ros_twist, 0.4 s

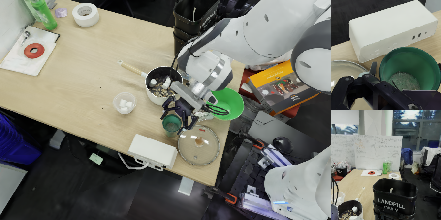R 467 38 64, 15 77 -62, 98 -21 -2, 87. Camera 307 313 846, 25 -37 -89, -83 -56 0

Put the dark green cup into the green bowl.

twist: {linear: {x: 0.001, y: 0.000, z: -0.001}, angular: {x: 0.00, y: -0.02, z: 0.00}}
gripper: {position: 0.029}
